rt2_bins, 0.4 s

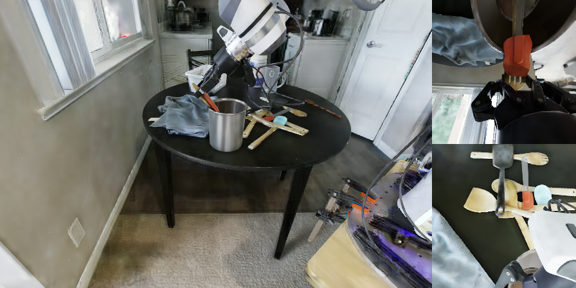R 655 274 209, 47 48 -74, -76 64 -6, 59. Camera 68 655 456, 65 -52 -55, -61 -79 2

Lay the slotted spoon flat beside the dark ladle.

0 135 139 146 128 128 128 202
